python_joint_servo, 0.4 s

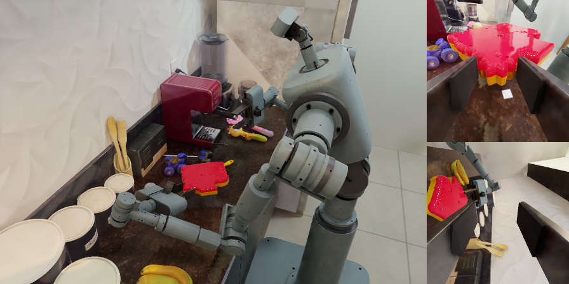R joints 119 -76 -92 -119 95 69 -142, 302 -69 292, 24 97 0, 13 -3 99, 52. L joints -135 -98 75 -100 -69 127 71, 393 208 132, -24 -91 -33, -97 23 6, 48. Camera -27 995 948, 31 -77 -56, -93 -37 0
right.servo_j([2.077, -1.321, -1.606, -2.070, 1.651, 1.208, -2.487])
right.gripper.move(0.052)
left.servo_j([-2.364, -1.717, 1.301, -1.740, -1.213, 2.217, 1.235])
left.gripper.move(0.048)

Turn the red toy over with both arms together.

right.gripper.move(0.050)
left.servo_j([-2.469, -1.750, 1.351, -1.903, -1.355, 2.254, 0.854])
left.gripper.move(0.002)
